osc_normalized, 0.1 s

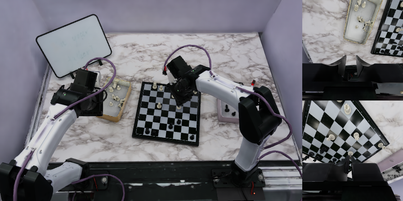R 306 -89 72, 25 17 -95, 54 -84 -1, 9. L 231 247 146, 46 -4 -89, -2 -100 4, 36. Camera -169 45 953, 48 -1 -88, -2 -100 1

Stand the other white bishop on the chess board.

[0.000, 0.000, 0.000, 0.000, 0.000, 0.000, 1.00, 0.000, 0.003, 0.000, 0.002, 0.005, 0.006, 0.17]
